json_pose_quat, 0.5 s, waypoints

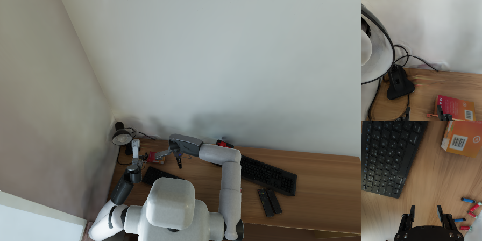R 393 2 99, -3 -15 -99, 99 12 -5, 46. L 410 261 137, 70 10 -71, 14 -99 0, 58. Camera -89 -8 1362, 54 2 -84, 9 -100 3
{"right": {"position": [0.393, 0.002, 0.099], "rotation": [0.035, 0.660, 0.748, -0.066], "gripper": 0.046}, "left": {"position": [0.410, 0.261, 0.137], "rotation": [0.026, -0.922, -0.063, -0.382], "gripper": 0.058}}

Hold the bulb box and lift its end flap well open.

{"right": {"position": [0.399, 0.025, 0.105], "rotation": [0.008, 0.670, 0.741, -0.037], "gripper": 0.066}, "left": {"rotation": [0.025, -0.922, -0.063, -0.382]}}
